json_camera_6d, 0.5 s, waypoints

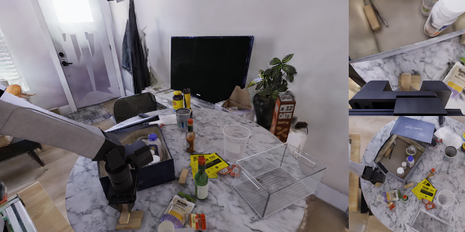R -154 297 532, -3 75 67, 100 1 3, 22. Camera 554, -6 -89 -45
{"arm": {"position": [-0.154, 0.297, 0.532], "rotation": [-0.018, -0.667, 0.745, 0.999, 0.010, 0.032], "gripper": 0.022}}

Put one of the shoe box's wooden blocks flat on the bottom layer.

{"arm": {"position": [-0.161, 0.311, 0.532], "rotation": [-0.010, -0.652, 0.758, 0.998, 0.036, 0.045], "gripper": 0.000}}
